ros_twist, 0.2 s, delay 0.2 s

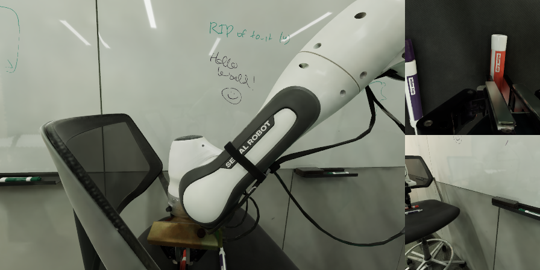R 469 464 -5, 0 0 -100, 41 91 0, 17. Camera 109 568 403, 92 -36 -15, -36 -93 5

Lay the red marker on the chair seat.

twist: {linear: {x: 0.002, y: 0.000, z: -0.005}, angular: {x: -0.02, y: -0.01, z: 0.00}}
gripper: {position: 0.031}
